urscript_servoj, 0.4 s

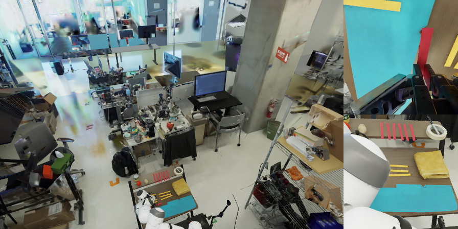R joints 68 65 -48 -100 32 135 93, 583 178 70, 3 -39 -92, 99 13 -2, 11. Camera -528 370 2040, 77 -27 -57, -33 -95 0
servoj([1.1850, 1.1338, -0.8417, -1.7468, 0.5587, 2.3556, 1.6241])
rq_move(223)

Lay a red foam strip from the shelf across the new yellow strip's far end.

servoj([1.2113, 1.1471, -0.8339, -1.7724, 0.6137, 2.3478, 1.7259])
rq_move(255)
